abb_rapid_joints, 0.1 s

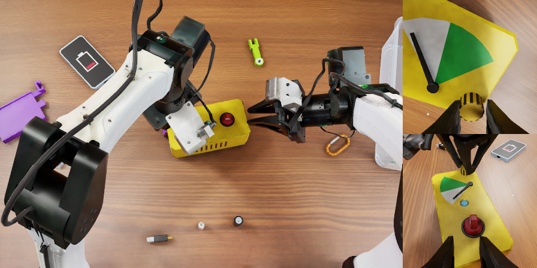R joints 4 101 54 -26 -63 -73, 313 -79 115, 8 90 -42, 100 -8 1, 20. L joints -29 112 86 -63 -1 115, 326 78 83, 1 1 -100, -60 80 0, 18. Camera 19 35 906, 31 -2 -95, -1 -100 1
T_ROB_R: MoveAbsJ [3.5,100.8,53.6,-25.9,-63.5,-72.9], vmax, fine, tool0;
T_ROB_R: g_MoveTo 20.1;
T_ROB_L: MoveAbsJ [-29.4,112.2,85.7,-63.1,-1.1,114.7], vmax, fine, tool0;
T_ROB_L: g_MoveTo 18.5;

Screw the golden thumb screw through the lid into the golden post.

T_ROB_R: g_MoveTo 19.8;
T_ROB_L: MoveAbsJ [-29.0,112.3,85.9,-63.0,-0.7,114.5], vmax, fine, tool0;
T_ROB_L: g_MoveTo 33.5;
